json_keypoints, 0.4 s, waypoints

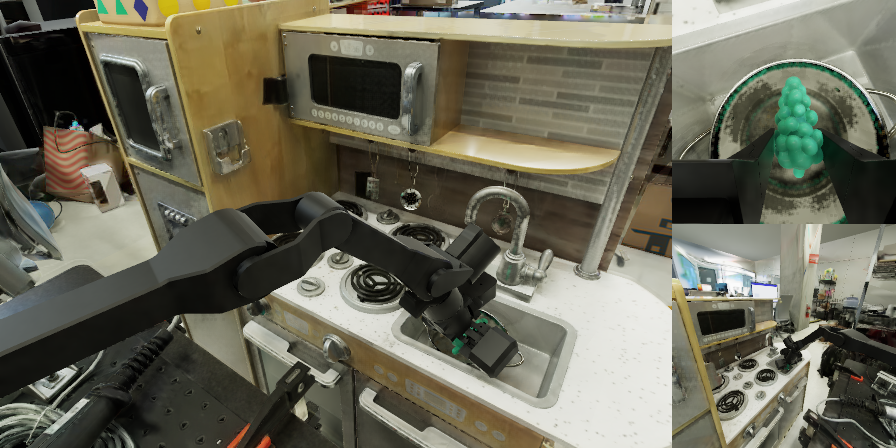R 597 -179 46, 48 -15 -86, -28 -96 1, 35. Camera 115 -330 588, 63 55 -55, 63 -77 -5
{"arm": {"points": [539.2, -160.9, 149.8, 604.5, -152.5, 45.8, 589.0, -204.8, 46.2]}}

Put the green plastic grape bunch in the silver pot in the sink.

{"arm": {"points": [538.7, -160.2, 148.9, 606.2, -144.5, 44.9, 586.3, -211.5, 45.4]}}
